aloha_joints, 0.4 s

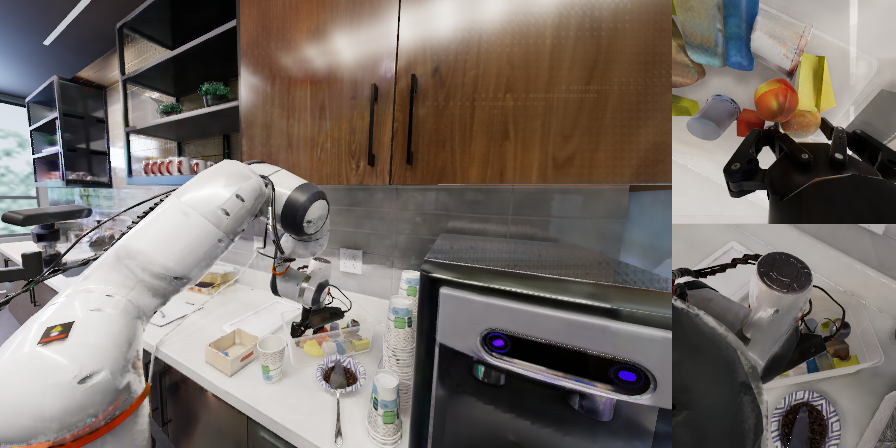R joints -22 43 30 -116 -18 156 -55, 592 132 12, 4 21 -98, -94 33 3, 69. Camera -71 -410 558, 84 53 -10, 53 -85 2
[-0.389, 0.755, 0.517, -2.024, -0.310, 2.717, -0.958, 0.82]

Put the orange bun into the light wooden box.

[-0.445, 0.653, 0.585, -2.058, -0.265, 2.646, -0.974, 0.35]
